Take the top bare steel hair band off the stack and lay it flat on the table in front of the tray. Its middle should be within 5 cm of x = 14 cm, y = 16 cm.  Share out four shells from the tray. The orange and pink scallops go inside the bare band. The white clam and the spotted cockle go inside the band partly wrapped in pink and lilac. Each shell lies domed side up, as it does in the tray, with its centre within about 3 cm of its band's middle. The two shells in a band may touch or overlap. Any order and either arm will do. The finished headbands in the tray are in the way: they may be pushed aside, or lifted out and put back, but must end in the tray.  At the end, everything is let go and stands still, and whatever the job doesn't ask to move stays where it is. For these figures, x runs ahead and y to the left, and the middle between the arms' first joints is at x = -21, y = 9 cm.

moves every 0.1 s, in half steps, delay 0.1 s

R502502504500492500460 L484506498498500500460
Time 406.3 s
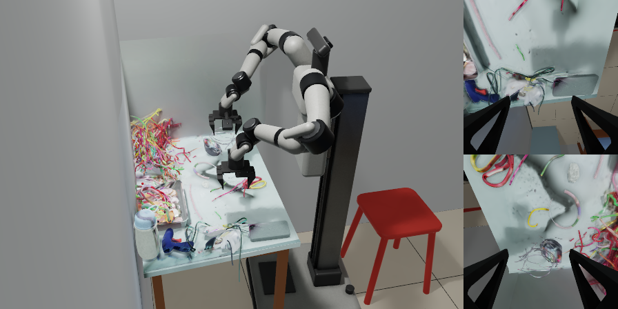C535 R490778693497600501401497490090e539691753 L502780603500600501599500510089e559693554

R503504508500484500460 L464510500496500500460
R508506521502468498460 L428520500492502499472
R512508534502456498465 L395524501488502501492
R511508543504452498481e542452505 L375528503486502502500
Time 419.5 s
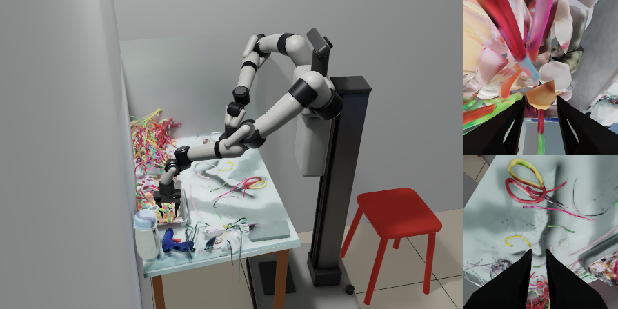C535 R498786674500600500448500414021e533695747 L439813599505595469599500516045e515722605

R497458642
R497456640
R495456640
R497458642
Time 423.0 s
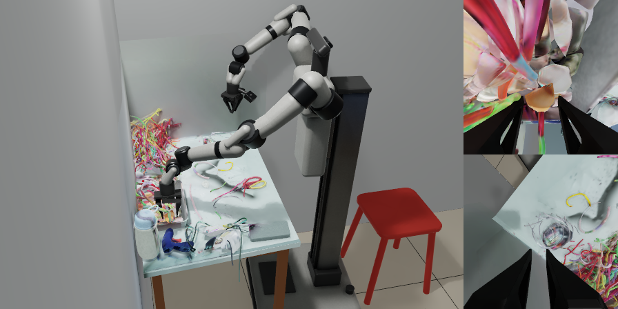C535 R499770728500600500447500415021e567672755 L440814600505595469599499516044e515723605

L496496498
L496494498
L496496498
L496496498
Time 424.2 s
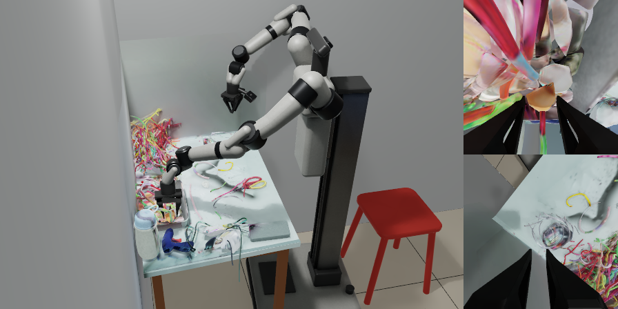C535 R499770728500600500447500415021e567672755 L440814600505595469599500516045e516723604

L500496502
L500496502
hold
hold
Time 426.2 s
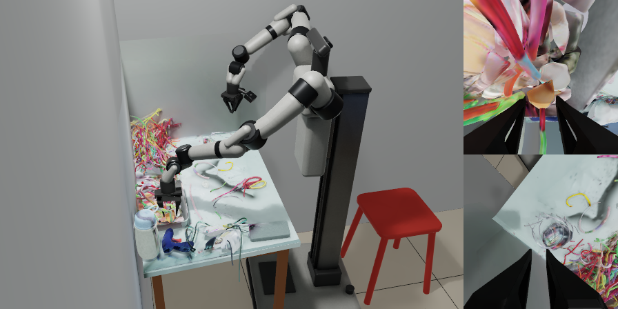C535 R499770728500600500447500415021e567672755 L440812601505595469599500516040e516722603

L500500500500500500492
L500500500500500500492
L500500500500500500492
L502502500500500500492
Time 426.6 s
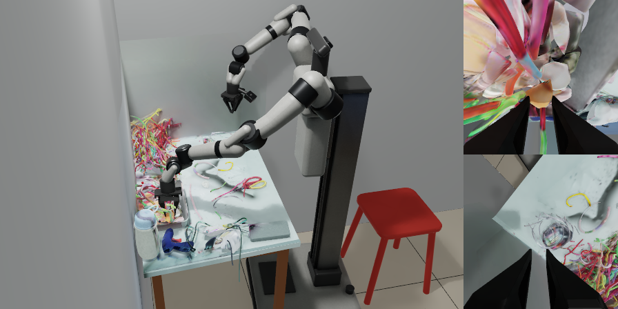C535 R499770728500600500447500415021e567672755 L440812600505595469599500516028e516722603

L502502500500500500492
L502502500500500500492
L502502500500500498492
L502504500500500498492
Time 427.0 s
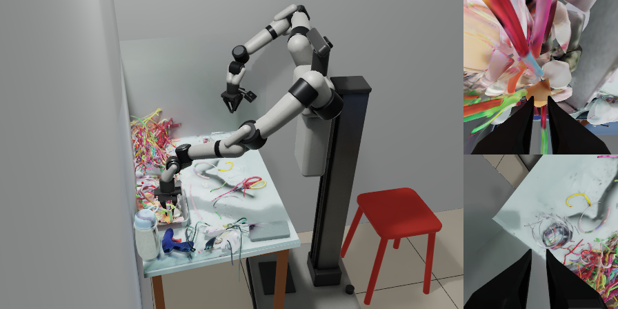C535 R499770728500600500447500415021e567672755 L440811600504595469599501516016e516722603

L502504498500500498493
L504504500500500500494
L504504500500500500495
L504506500500500500495
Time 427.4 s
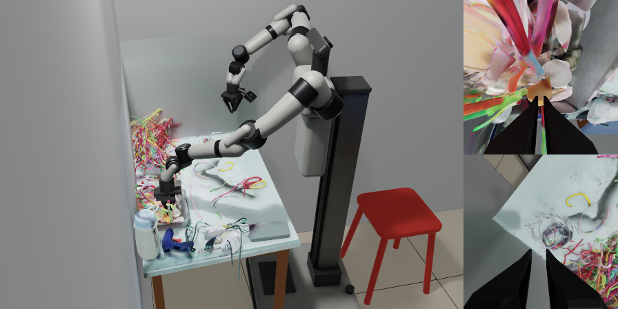C535 R499770728500600500447500415021e567672755 L440811600504595469599501516005e516722603

L502506500500500498495
L502506502
L504506500
L504506500
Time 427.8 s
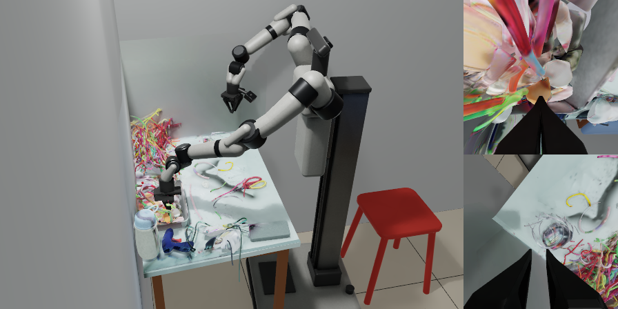C535 R499770728500600500447500415021e567672755 L439811600505595469599501516000e516722604

L504504500500500500506
L504504502
L504506500
L504504500
L504504502
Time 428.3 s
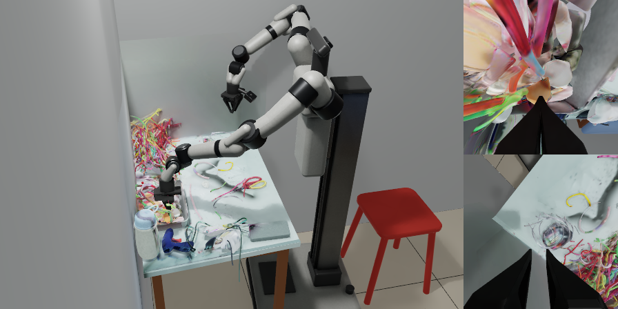C535 R499770728500600500447500415021e567672755 L439811600504595469599501516000e516722603

L504504500
L502504500
L502504500
L502504502
L502504498
L502504498
L502504498
L502504498
L506504501
L508504501
L512506501
L514506502
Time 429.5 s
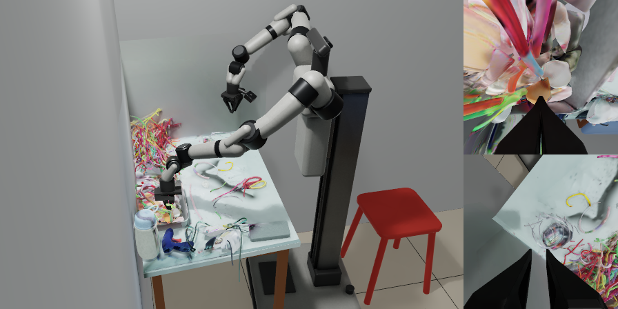C535 R499770728500600500447500415021e567672755 L440811601504595469599501516000e516722602

L516506502
L518506502
L516506500
L516506500
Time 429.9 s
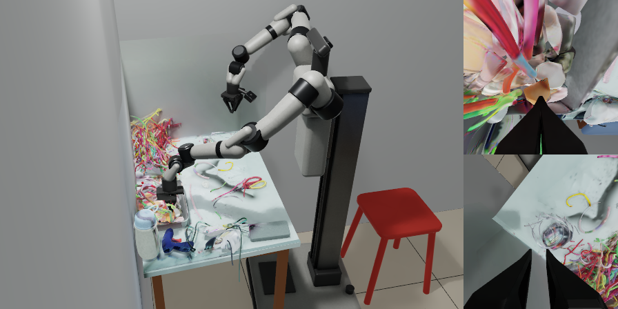C535 R499770728500600500447500415021e567672755 L442811601503595469599502515000e517722600

L512504499
L510504497
L506496499
L506490499
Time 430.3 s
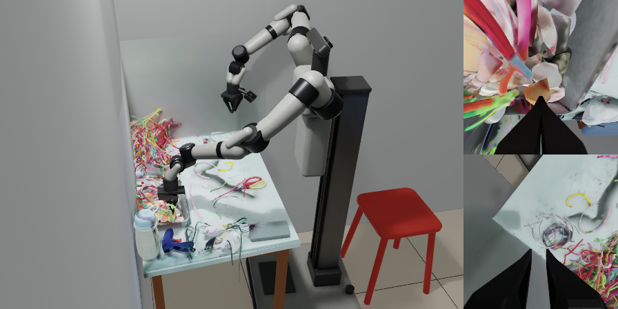C535 R499770728500600500447500415021e567672755 L443811602503595469599502515000e518722599

L504484496500500496520
L499478494500500498520
L489472493498500502536
L485470494498500504525
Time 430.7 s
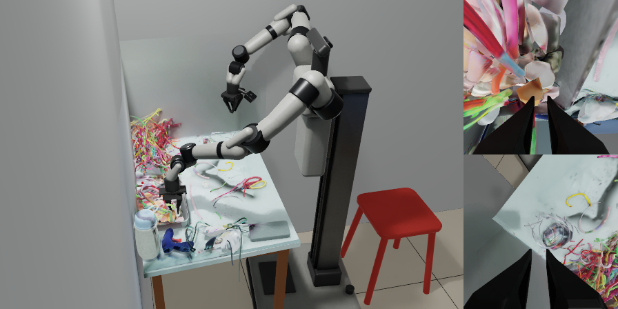C535 R499770728500600500447500415021e567672755 L445811601507595470599498516030e518722597

L482474496498500504513
L484476498
L486480498
L486480497
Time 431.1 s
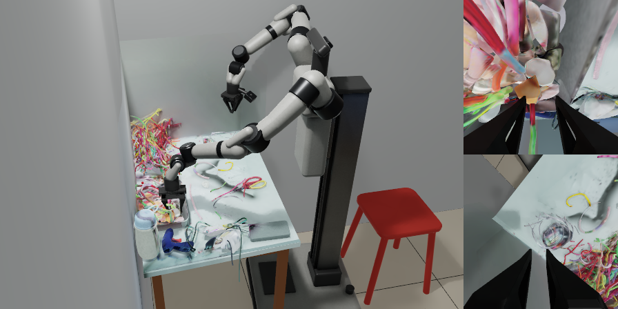C535 R499770728500600500447500415021e567672755 L445810601507595470599498516042e518721597

L486480497
L484480498
L488484499
L494490499
L496496500
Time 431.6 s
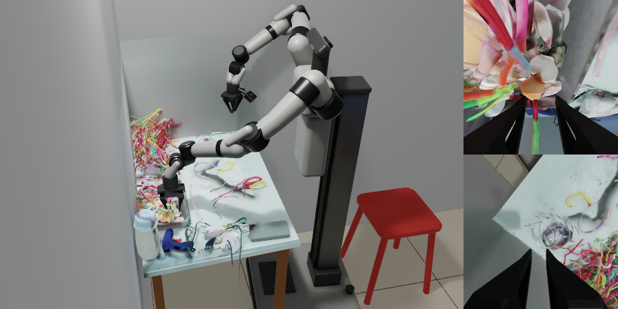C535 R499770728500600500447500415021e567672755 L443808601506595469599499516042e518720597

L498498498
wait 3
L496500498502506500500
L494500495502510500500
L487504489506520501500
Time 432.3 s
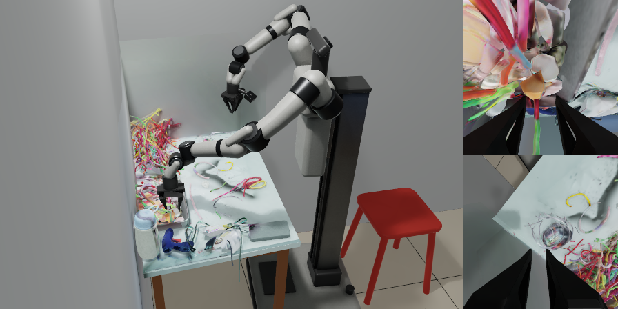C535 R499770728500600500447500415021e567672755 L443808601505595469599499513042e518720596

L482506484508528501500
L484512480506526503500
L488518483504522502500
L493522491504512500500
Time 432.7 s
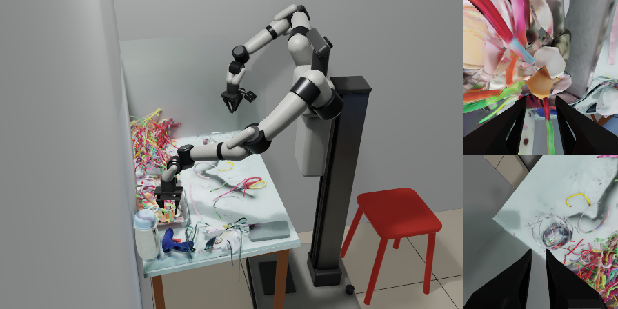C535 R499770728500600500447500415021e567672755 L439808598499596473600500495042e519720594

L502528496
L504528502
L501524510
L501516508
